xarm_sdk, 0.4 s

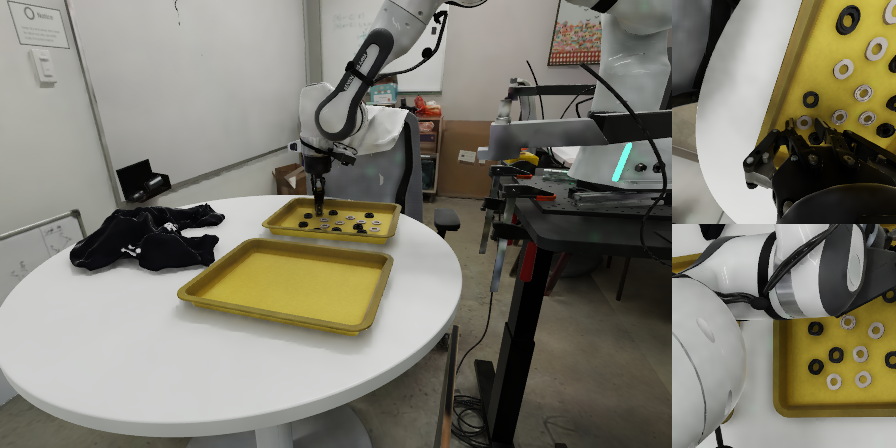R 673 -67 13, 0 0 -100, -32 95 0, 39. Camera 403 872 342, 21 -91 -36, -97 -22 -1
arm.set_servo_cartesian([673.5, -66.6, 13.2, -179.8, 0.0, -161.3])
arm.set_gripper_position(390)

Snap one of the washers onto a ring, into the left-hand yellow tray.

arm.set_servo_cartesian([672.7, -65.2, 15.3, -179.8, 0.1, -161.3])
arm.set_gripper_position(2)
